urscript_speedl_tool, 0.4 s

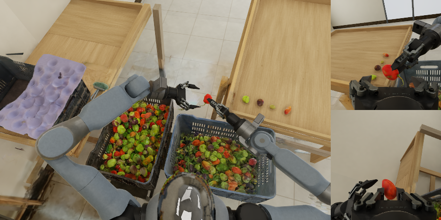R 127 847 505, -68 0 74, 22 96 20, 24. L 85 822 502, 86 51 10, -2 22 -97, 85. Camera 1161, -7 88 48, 100 8 0

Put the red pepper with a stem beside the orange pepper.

speedl(in_tool([0.054, 0.023, 0.001, 0.01, 0.05, -0.16]), a=5) # right
rq_move(210) # right
speedl(in_tool([0.000, 0.000, 0.000, 0.00, 0.00, 0.00]), a=5) # left
rq_move(44) # left
